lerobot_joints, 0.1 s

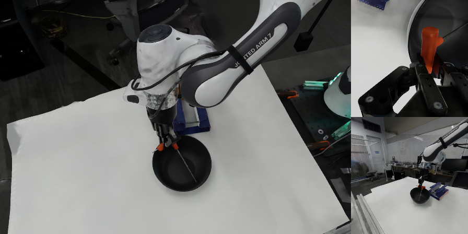R joints -3 30 6 -96 14 129 -24, 685 75 103, 3 25 -97, -31 92 23, 19. Camera 745 427 840, -13 -50 -86, -97 25 0
{"j1.pos": -2.8, "j2.pos": 30.1, "j3.pos": 5.7, "j4.pos": -96.1, "j5.pos": 14.3, "j6.pos": 128.7, "j7.pos": -24.1, "grip.pos": 22}

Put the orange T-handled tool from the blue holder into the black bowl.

{"j1.pos": -2.8, "j2.pos": 30.4, "j3.pos": 5.6, "j4.pos": -95.8, "j5.pos": 14.3, "j6.pos": 128.4, "j7.pos": -24.2, "grip.pos": 4}
